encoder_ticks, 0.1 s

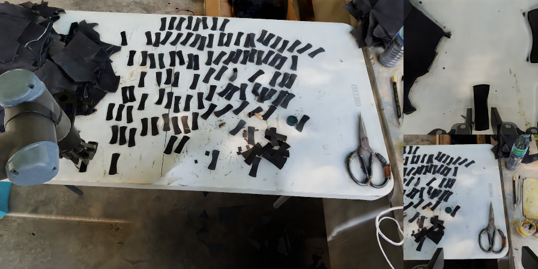R joints -71 -54 -112 -76 81 17, 380 -358 413, 49 0 -87, 0 -100 0, 88. L joints -67 -95 -133 -45 91 22, 407 335 23, -5 0 -100, 1 -100 0, 25. Camera 147 1 753, 43 3 -90, 6 -100 0
1239,1436,772,1179,2973,2236,88,1282,972,534,1539,3083,2298,25

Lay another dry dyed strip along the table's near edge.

1239,1436,772,1179,2973,2236,88,1282,987,540,1519,3083,2298,24
